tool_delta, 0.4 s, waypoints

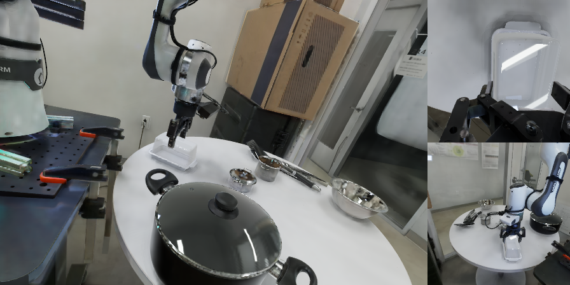R -44 329 728, 0 100 -1, -29 -1 -96, 82. Camera 397, 11 36 93, 96 -28 0

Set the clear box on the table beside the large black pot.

R500500502501499500500
